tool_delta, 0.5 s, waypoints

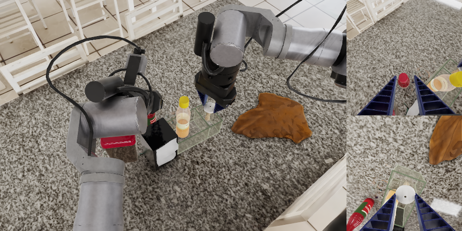R 110 653 456, 1 99 11, 78 6 -63, 37. L -74 584 451, 15 64 75, 98 0 -20, 36. Camera 770, 0 84 55, 100 0 0

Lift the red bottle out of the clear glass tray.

R504495463501500500492 L500500500500500500501
